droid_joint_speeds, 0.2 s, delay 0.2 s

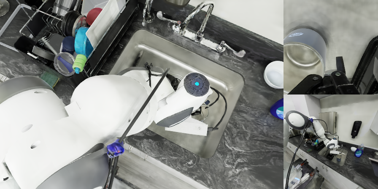R joints -17 32 -8 -122 9 154 -54, 517 -249 16, 2 -2 -100, -35 94 -2, 38. Camera 255 -222 943, 26 15 -95, 48 -88 0

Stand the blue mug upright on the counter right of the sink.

[-0.07, 0.27, 0.06, 0.30, 0.00, -0.04, 0.00, 0.56]
